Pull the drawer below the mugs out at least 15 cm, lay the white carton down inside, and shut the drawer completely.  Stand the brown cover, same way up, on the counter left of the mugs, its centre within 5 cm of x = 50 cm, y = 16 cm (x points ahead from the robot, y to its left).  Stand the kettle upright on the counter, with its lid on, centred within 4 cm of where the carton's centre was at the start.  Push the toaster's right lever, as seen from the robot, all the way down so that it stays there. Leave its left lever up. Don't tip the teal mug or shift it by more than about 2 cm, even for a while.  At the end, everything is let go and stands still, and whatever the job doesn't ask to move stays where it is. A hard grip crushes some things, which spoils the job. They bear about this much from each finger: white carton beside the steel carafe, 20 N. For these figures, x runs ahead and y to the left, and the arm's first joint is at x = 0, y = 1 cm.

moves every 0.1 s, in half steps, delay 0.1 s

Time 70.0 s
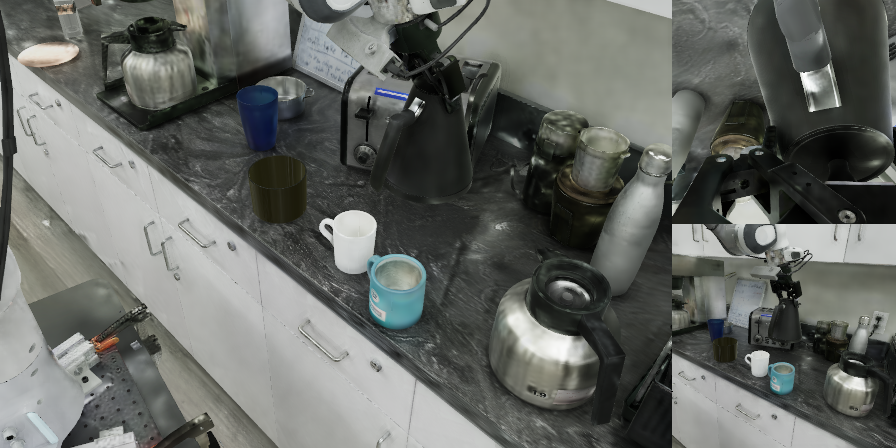C540 R544616456537591519455500589081e417535389

R505500503
R505500503
R505500503
R505500503
R512500479499490498490
R522502456499480498490
R533510431499474498490
R539518415502470499490
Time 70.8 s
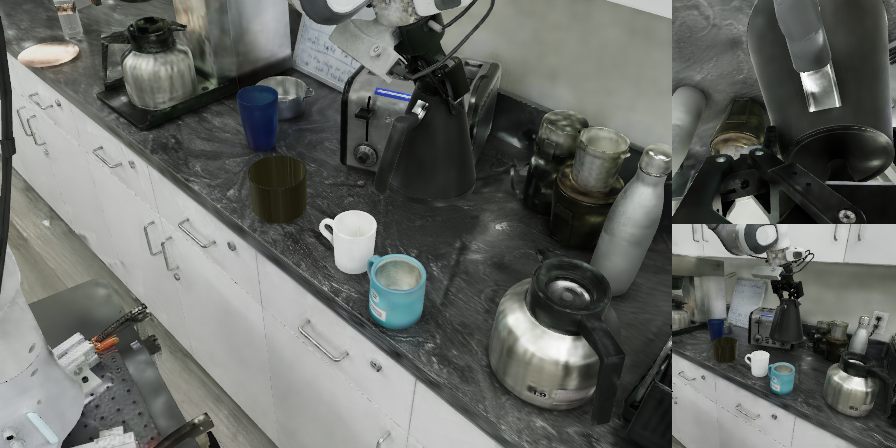C540 R545616453537591520451501587081e417535388

R536524420502472499490
R538536427502476499490
R540546439502480499490
R540552448503484501490
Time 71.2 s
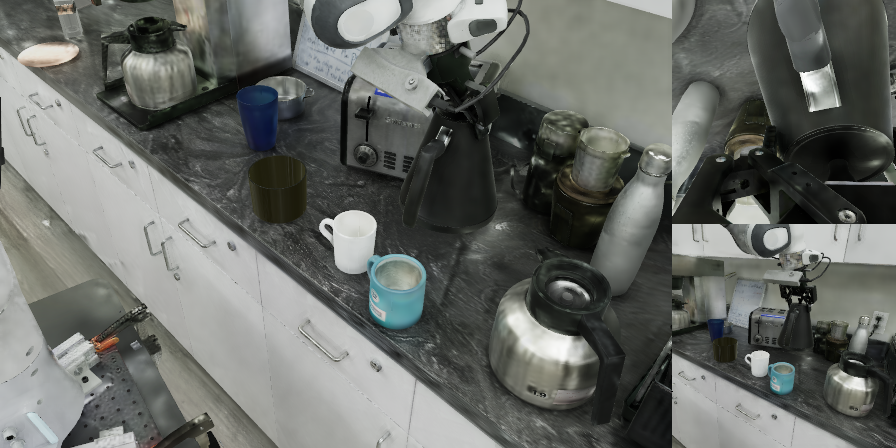C540 R551619440534591524441501581081e419535387

R542564453502482499490
R545570457502480499490
R544566466503480497490
R540570475503482497490
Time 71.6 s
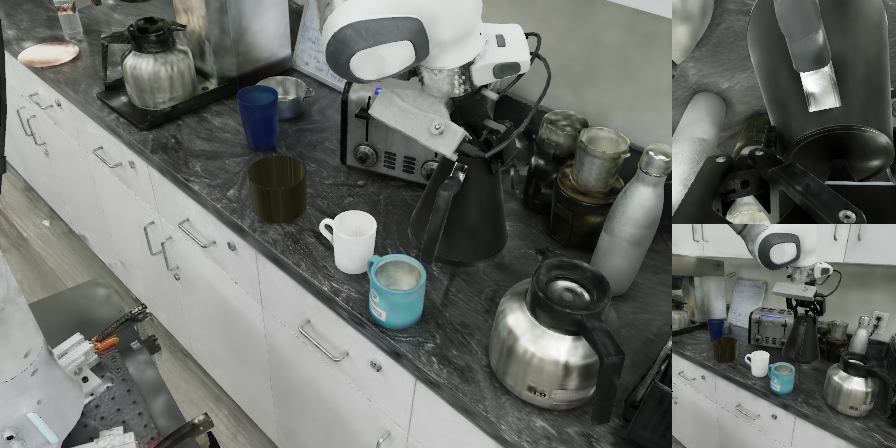C540 R555629431531591526435500576081e424537388

R534568487503484497490
R529564497503488497490
R524548503503490497490
R523538506503494497490
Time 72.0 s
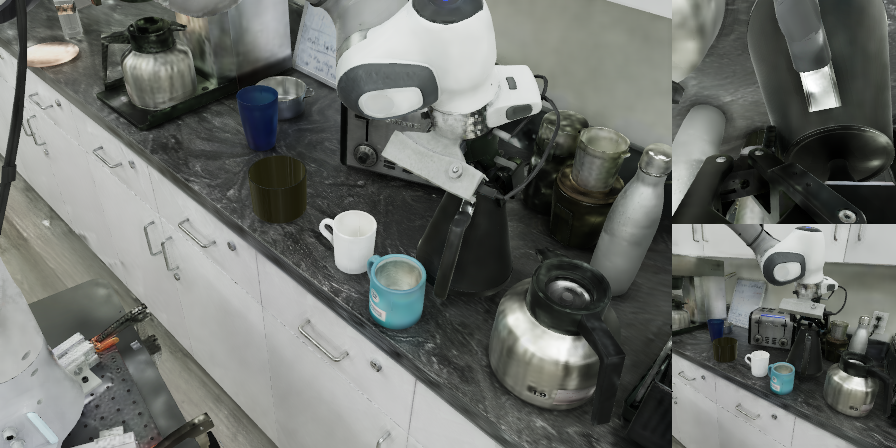C540 R557640427529592528430500571081e429540389

R519530507505496496490
R519526507506498498490
R516524505506498498490
R516522503
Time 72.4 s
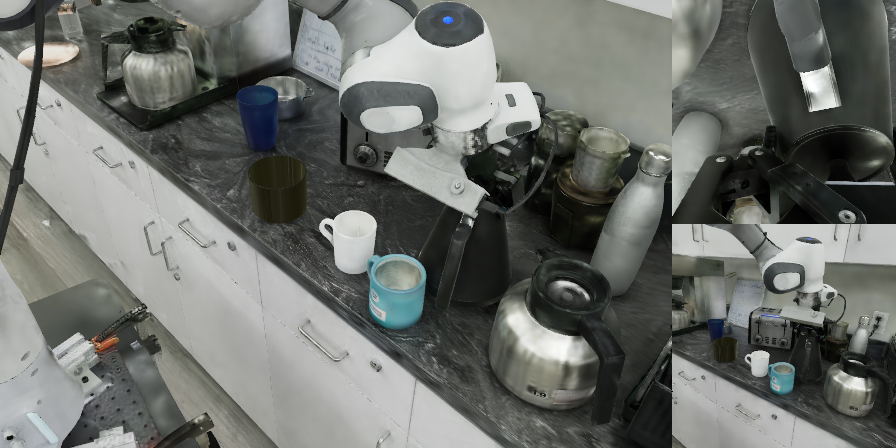C540 R558645428529592528429501570081e432542391

R516516503505498496490
R516516503505498496490
R513516502
R513518502
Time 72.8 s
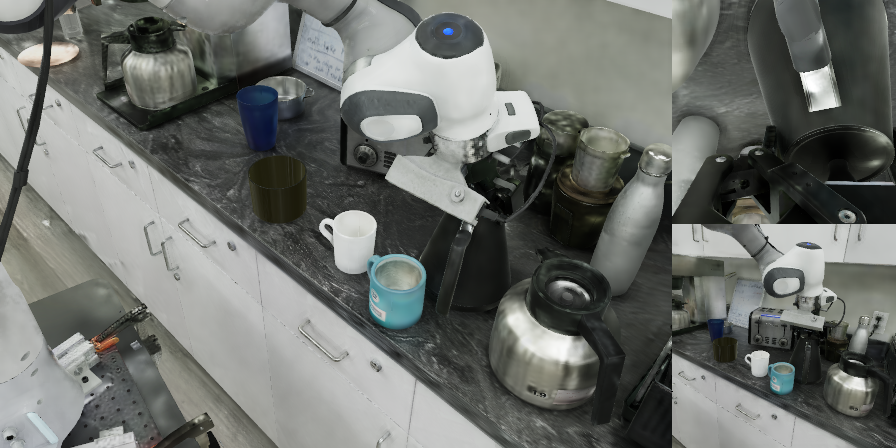C540 R558648428529592528429501570081e433542392

R513514502
R511510501
R511508501
R511508501
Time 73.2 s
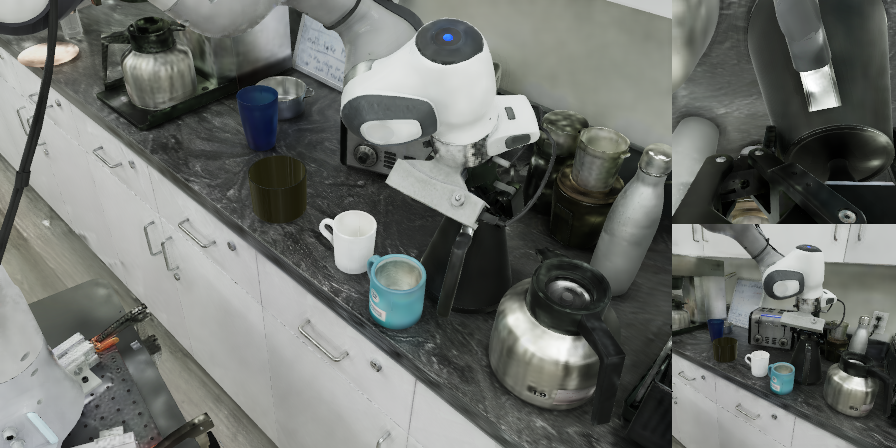C540 R558649428529591529429501570081e434543392

R509508501
R509508501504500499514
R509506501502500499507
R506506500502500499507
R503508501
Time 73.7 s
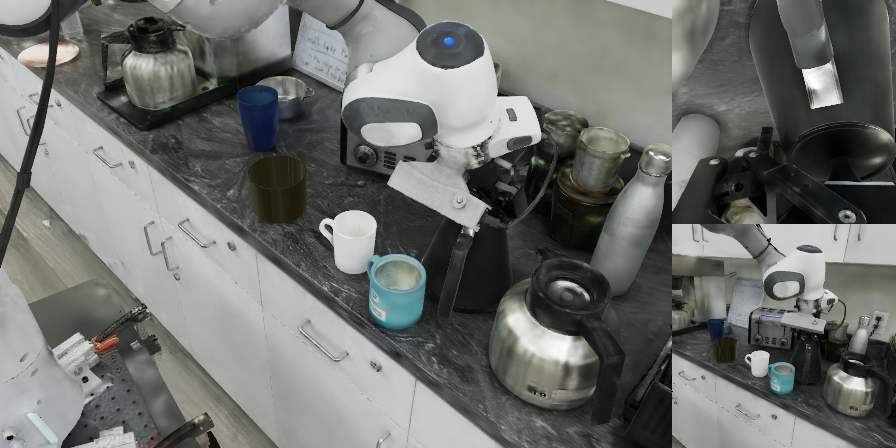C540 R560648428530590530429500570087e434543391

R497516499
R495518497
R496514499
R496508499
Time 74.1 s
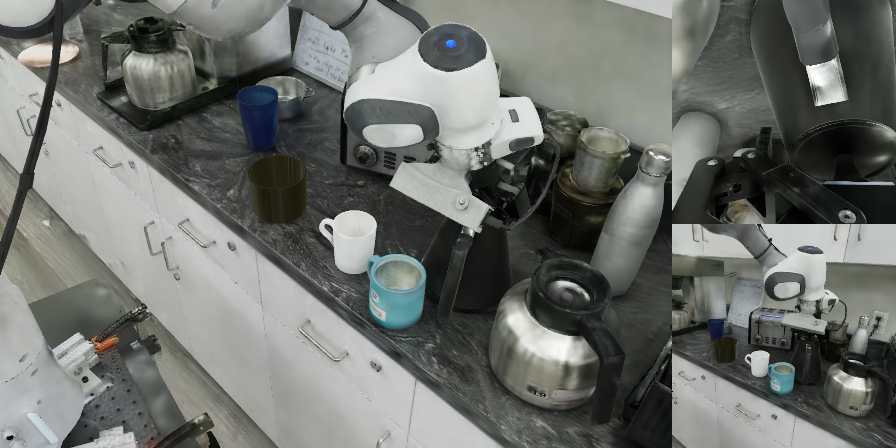C540 R560649428530590531429500570088e435543392

hold
hold
hold
hold
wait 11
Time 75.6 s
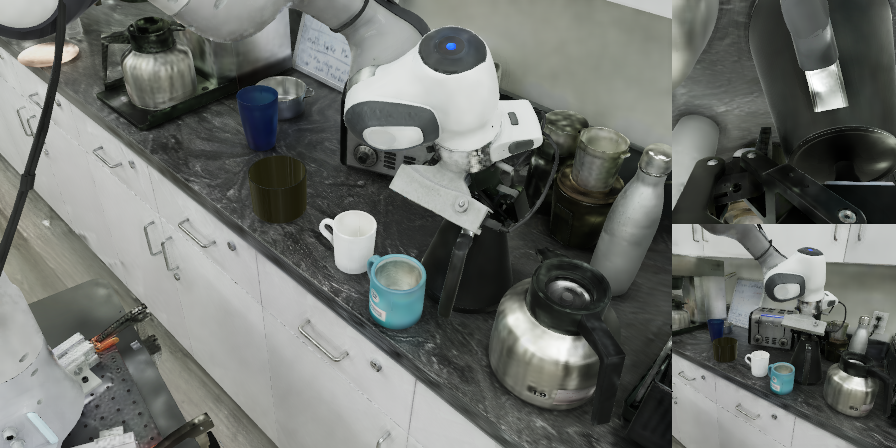C540 R560650428530591530429500570088e435544392

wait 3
R491476492
R485450486
R474424483
R460410485499498503500
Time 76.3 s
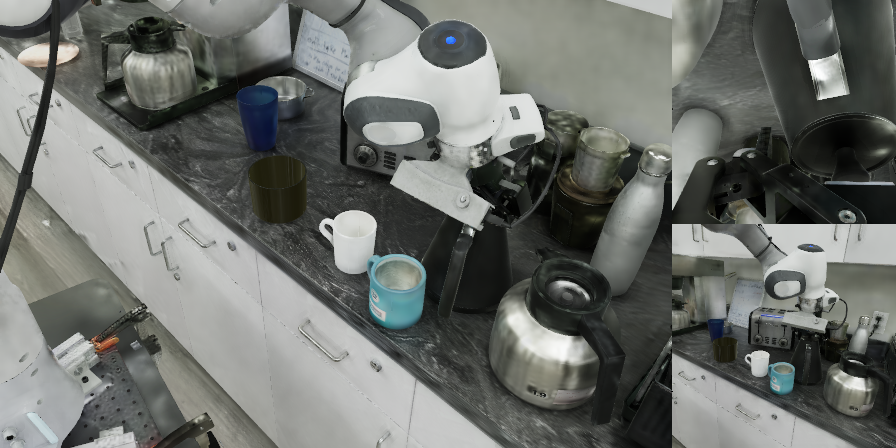C540 R561646428531590531429500570088e434542391

R445412505499494504500
R436420522499492504500
R428430552499490504460
R422438572499488504460
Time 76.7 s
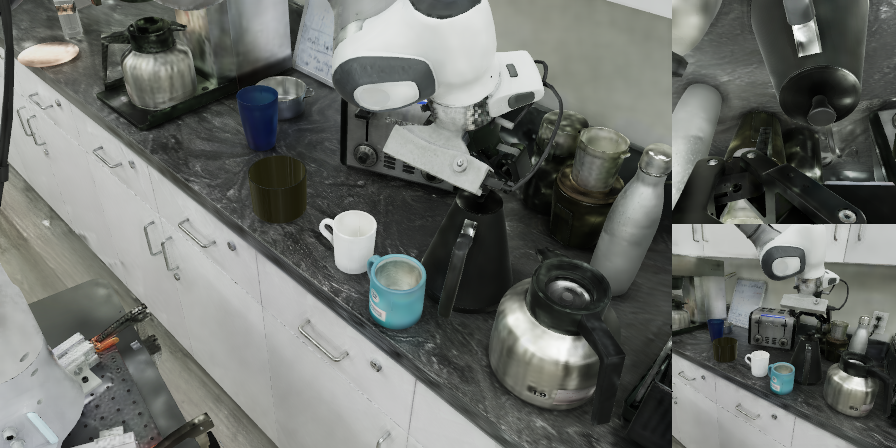C540 R556631429531589533426501567086e426538387

R427460583499486504460
R437480587499486503460
R448496581499486503460
R460510579499486503460
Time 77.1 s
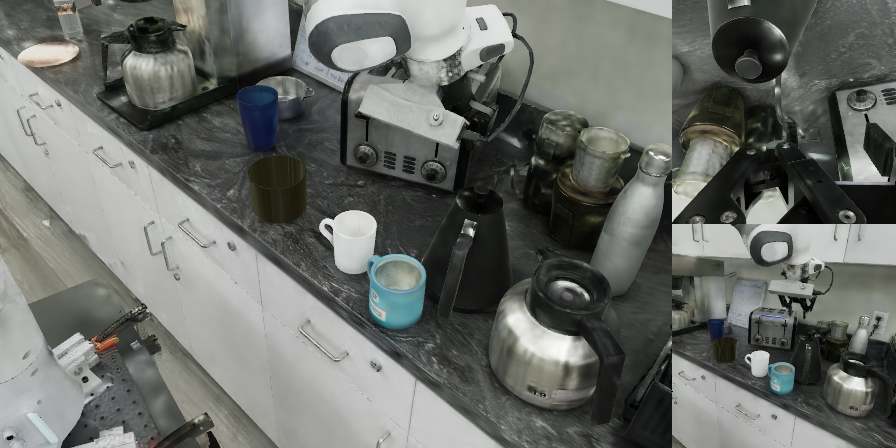C540 R548624443529588537421500561048e420535386

R469518581498486501460
R477522587500486500467
R487522567500490500478
R507530569499488498488
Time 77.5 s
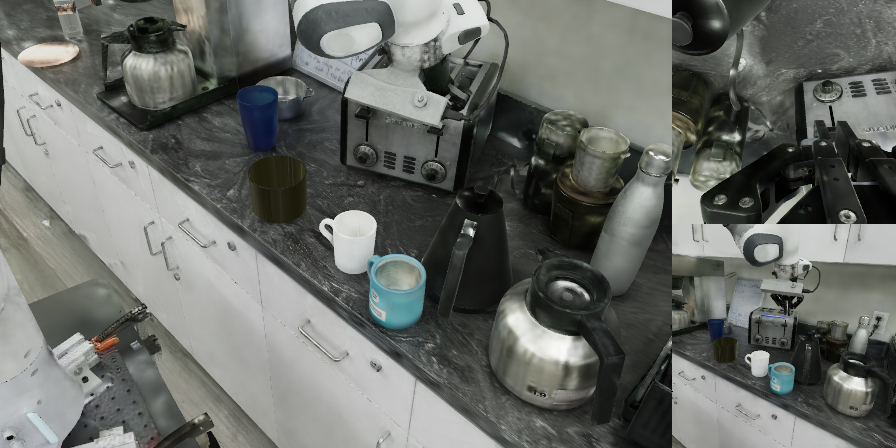C540 R541624455525588540417499555007e419535388

R523534568501488497500
R532534570501486497500
R536534568501488496500
R533528553501490496500
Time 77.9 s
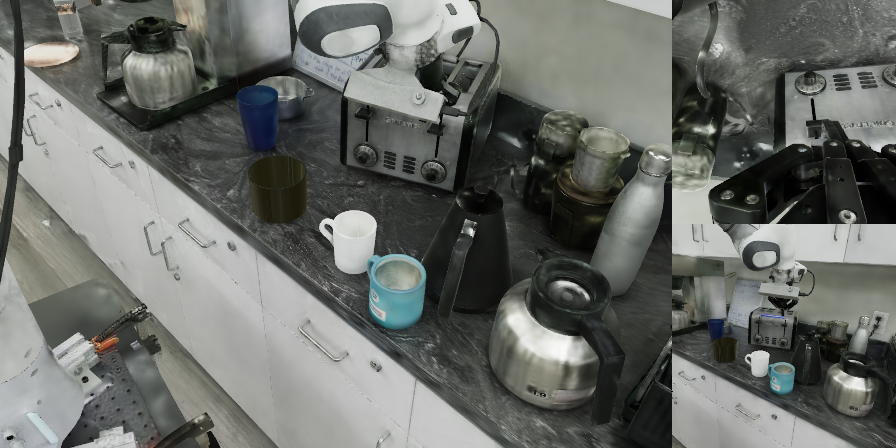C540 R541627464523587543413499550000e422537391

R531524547501492497500
R529520539499492498500
R528516537499494498500
R525516534499494498500
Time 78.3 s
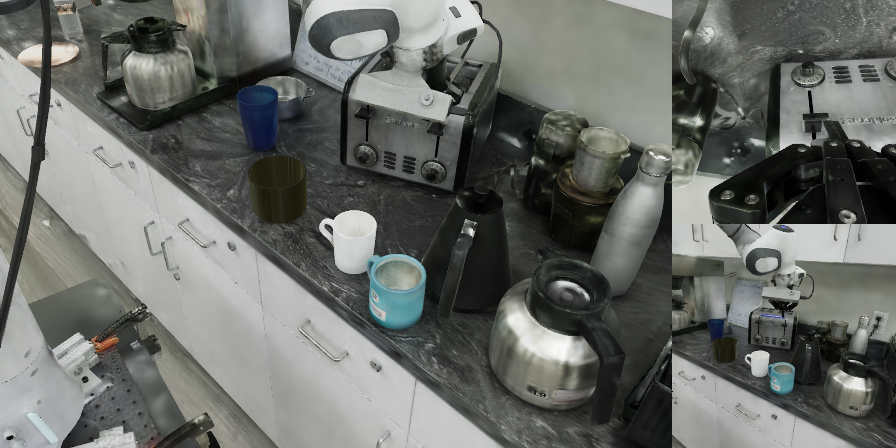C540 R543630469522587544412499547000e425539394

R523518533499494498500
R520518531501494497500
R520518531502494499500
R522516529
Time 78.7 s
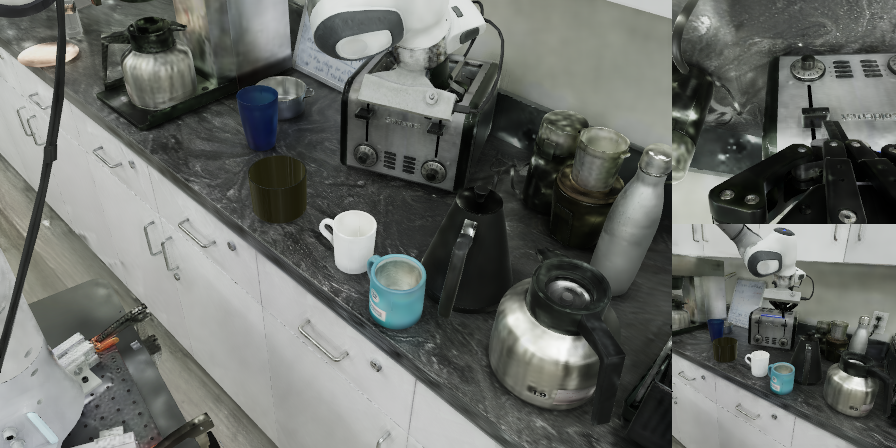C540 R544631472522587545411500545000e427541396

R520514523
R518512517
R517512514
R514510512
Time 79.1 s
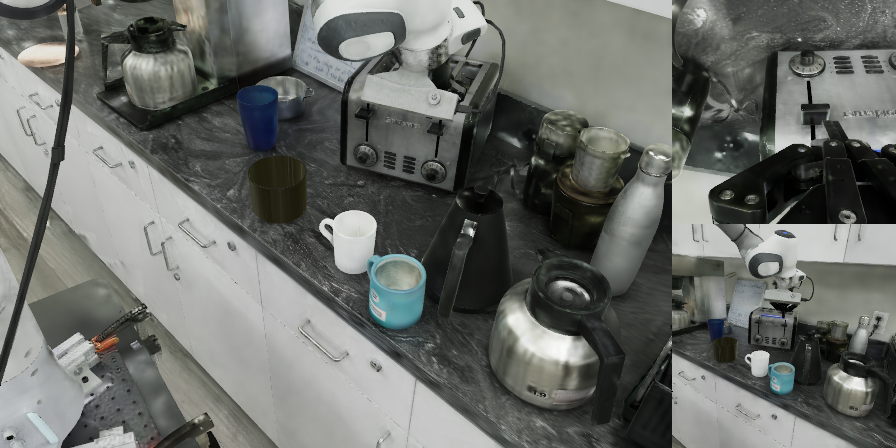C540 R545632474522586545410499544000e429542397

R514510510
R511508509
R508506506
R505504503
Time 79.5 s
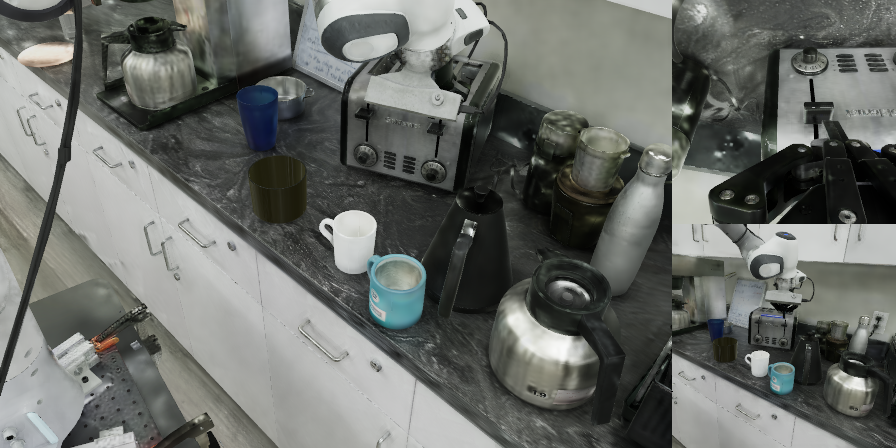C540 R546633475522586545410500543000e430543398

hold
hold
R496498499
R496498499
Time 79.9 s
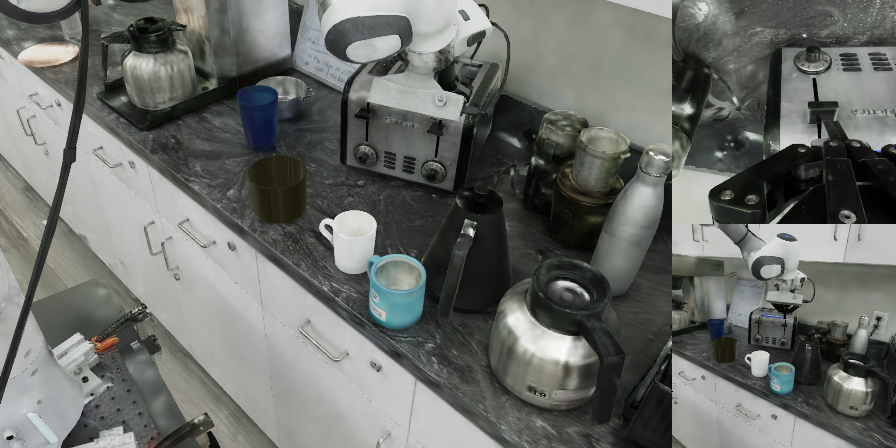C540 R547633476522586545410500543000e431543399

R494498500
R495498497
R495498497
R497498497
R497498499
R497496499
R505510515500498500500
R514522531500496500500
R521534542
R529546547499496498500
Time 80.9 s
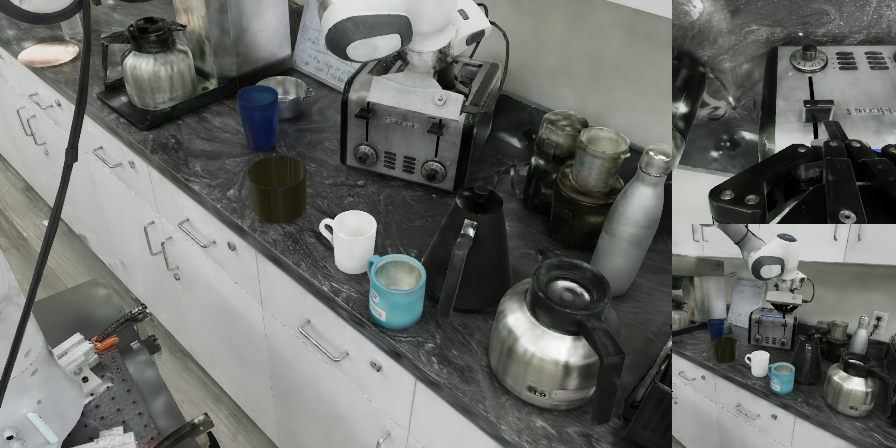C540 R547634477521586546409499542000e432544399

R529556541
R530560535
R526570523
R526578515
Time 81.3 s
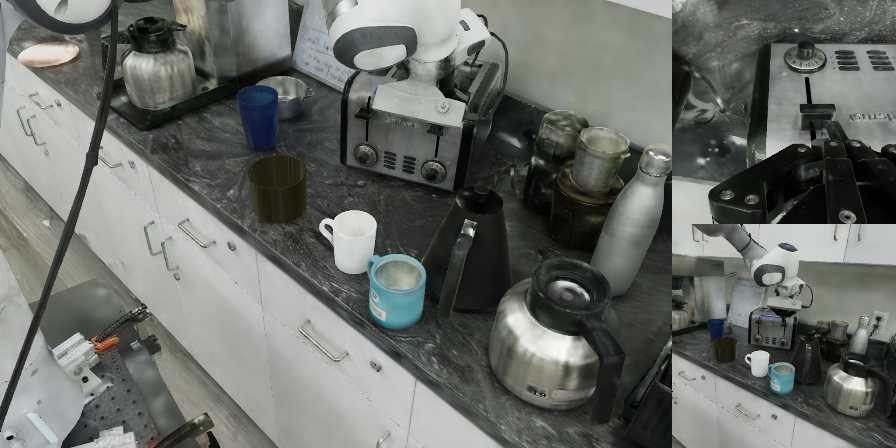C540 R548641483518587546408498540000e436548403

R524588509
R521594506
R518592503
R515588502
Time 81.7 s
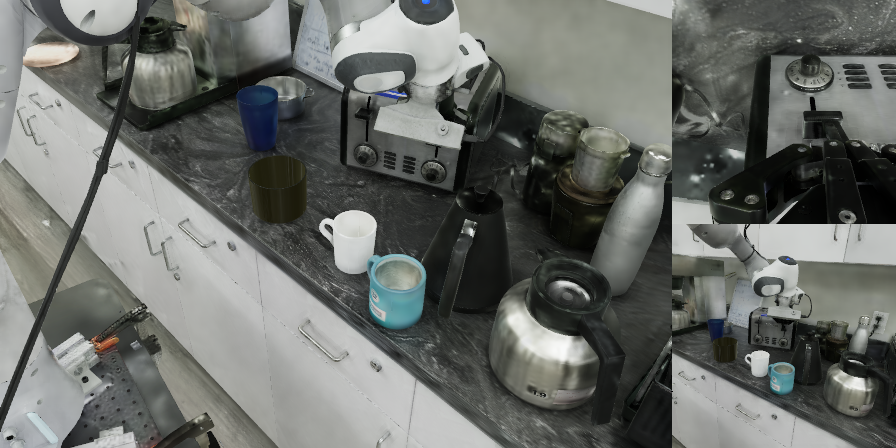C540 R549651484518586547408498540000e439551405

R515576500
R512572498
R510564499
R510556497
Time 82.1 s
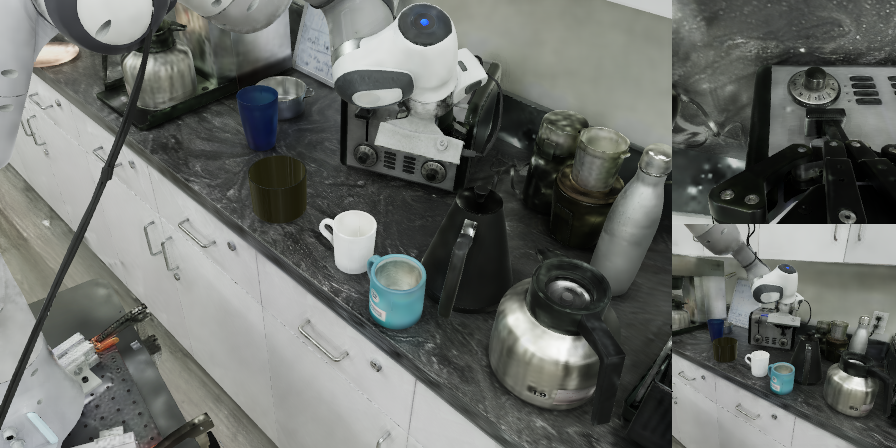C540 R549656484519586548408498540000e441554406

R510546497
R510540497
R510536497
R510534497
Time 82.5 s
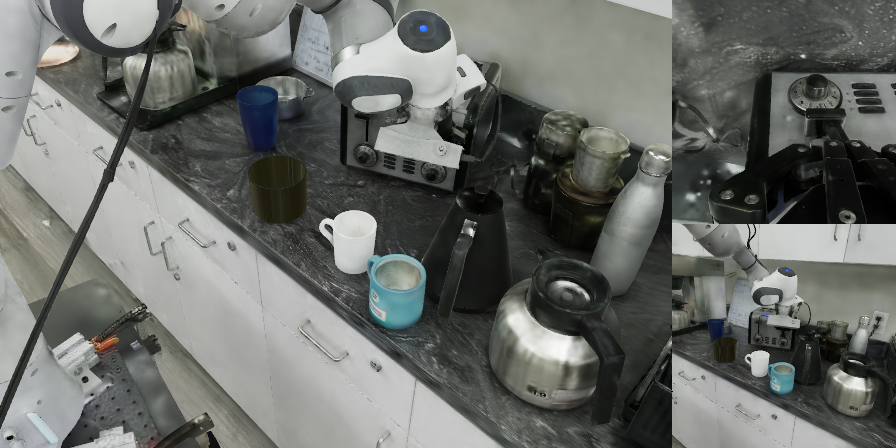C540 R549658484519586547408498540000e442555407

R507508489
R502476480
R500500500500500500500
R500500500
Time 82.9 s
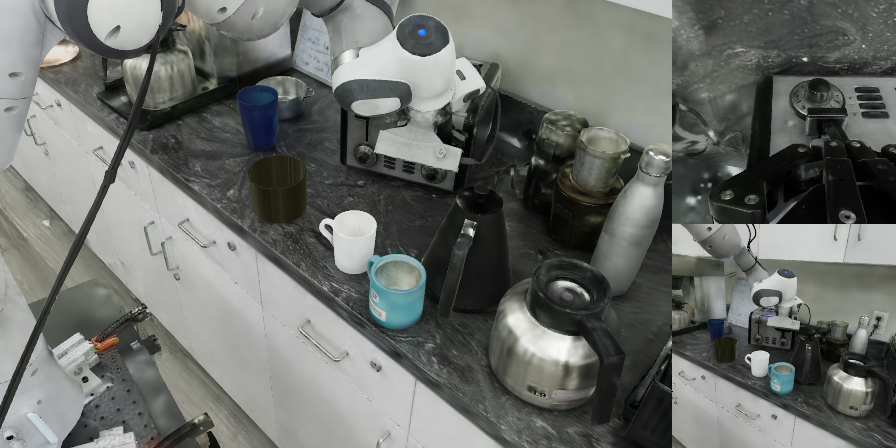C540 R550659484520586547409499540000e443555407

R498504501
R498504501
R495484489498500501540
R492464480498500501540
